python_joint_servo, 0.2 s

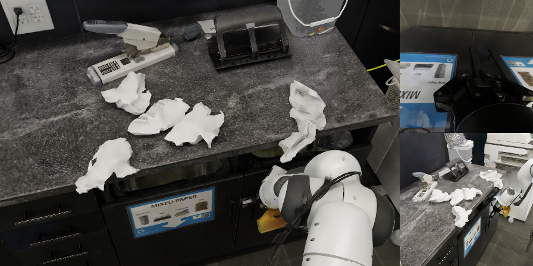R joints -47 77 4 -76 -115 191 83, 552 -339 -294, 42 -9 -90, 24 97 1, 30. Camera -7 204 1036, 53 -31 -79, -51 -86 0
arm.servo_j([-0.828, 1.344, 0.077, -1.330, -2.006, 3.332, 1.455])
arm.gripper.move(0.030)

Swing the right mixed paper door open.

arm.servo_j([-0.828, 1.340, 0.077, -1.335, -2.007, 3.324, 1.456])
arm.gripper.move(0.027)
